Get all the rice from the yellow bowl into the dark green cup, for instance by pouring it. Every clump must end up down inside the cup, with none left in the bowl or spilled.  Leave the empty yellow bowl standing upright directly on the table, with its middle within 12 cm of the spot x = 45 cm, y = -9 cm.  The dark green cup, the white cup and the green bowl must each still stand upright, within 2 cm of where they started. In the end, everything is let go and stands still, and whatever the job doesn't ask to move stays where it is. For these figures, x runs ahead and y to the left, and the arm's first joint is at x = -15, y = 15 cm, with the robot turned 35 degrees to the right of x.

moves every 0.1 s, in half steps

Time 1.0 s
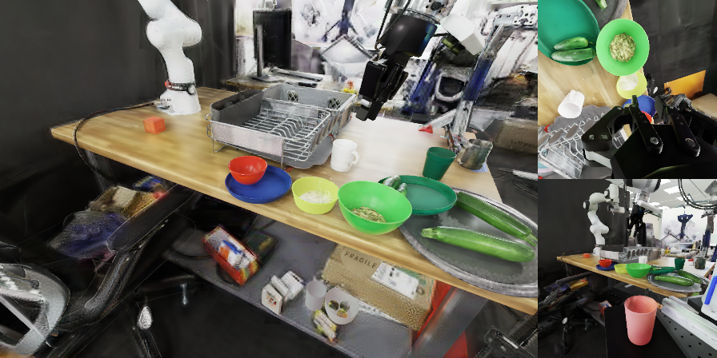C532 R547548376474597497431480430036e618428289

R476644630492464509500
R475650613494468508500
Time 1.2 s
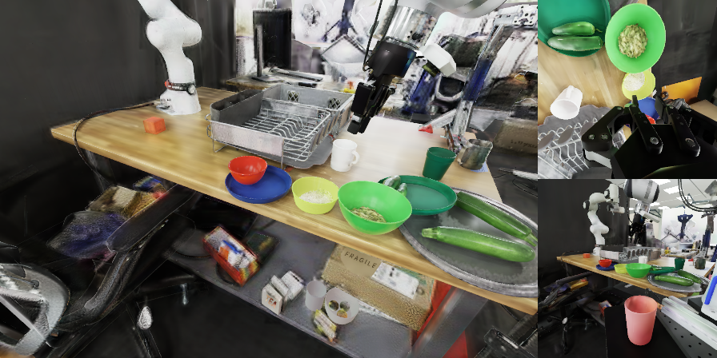C532 R547559384473596493438478425036e613434300

R471654599494472508500
R468636572495480506500
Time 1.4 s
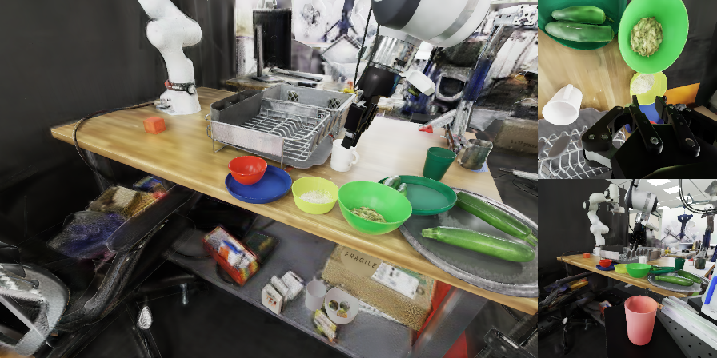C532 R546571390474596490442476422036e609441310

R465618554496488507500
R468578538499494507500
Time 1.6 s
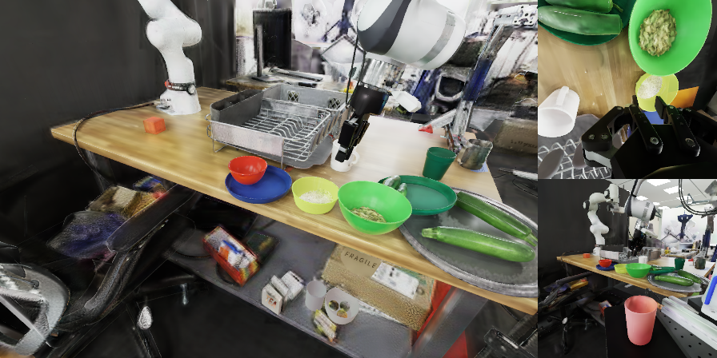C532 R545580392474596487445474421036e606447316

R474544528502496507500
R479514522503498505500
